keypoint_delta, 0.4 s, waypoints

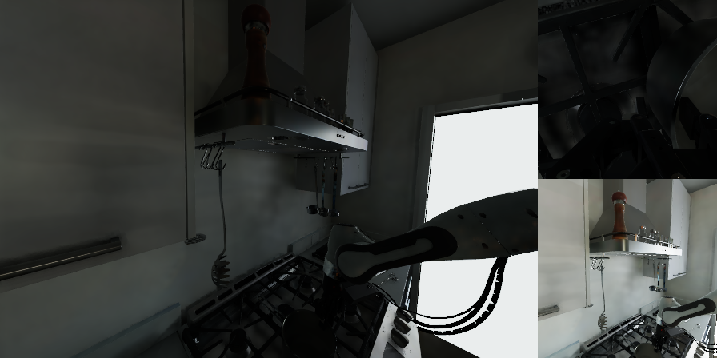R 205 538 531, -18 98 -10, -84 -21 -51, 36. Camera 677, 0 9 100, 100 -2 0

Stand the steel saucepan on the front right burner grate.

R497504497468491482528506519
